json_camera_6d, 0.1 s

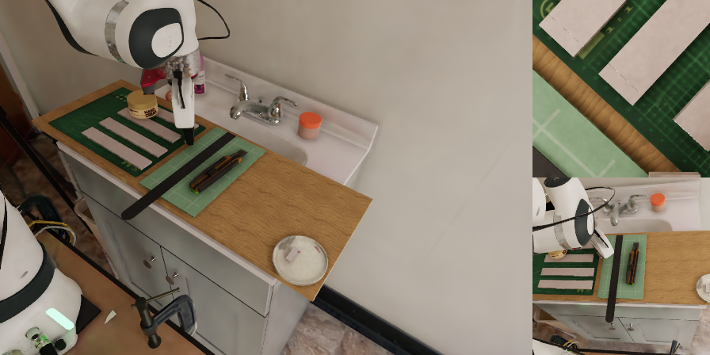R -176 -100 786, -6 71 70, -15 -70 70, 28. Camera 533, 7 -71 -70
{"arm": {"position": [-0.176, -0.100, 0.786], "rotation": [-0.987, 0.064, -0.147, -0.149, -0.698, 0.701], "gripper": 0.028}}

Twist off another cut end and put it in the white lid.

{"arm": {"position": [-0.174, -0.105, 0.786], "rotation": [-0.985, 0.056, -0.166, -0.157, -0.703, 0.694], "gripper": 0.017}}
